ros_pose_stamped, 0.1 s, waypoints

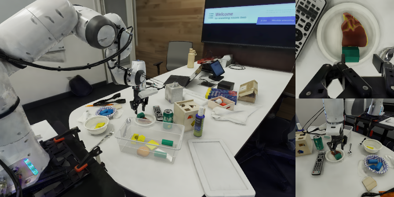R 650 124 69, -3 0 -100, -100 9 3, 59. Camera 13 -581 631, 64 63 -44, 69 -72 -2
pose: {position: {x: 0.6503, y: 0.1244, z: 0.0686}, orientation: {x: 0.674, y: -0.739, z: -0.008, w: 0.011}}
gripper: {position: 0.0588}

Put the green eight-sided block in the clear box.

pose: {position: {x: 0.6634, y: 0.1289, z: 0.0443}, orientation: {x: 0.678, y: -0.735, z: -0.001, w: 0.000}}
gripper: {position: 0.0586}
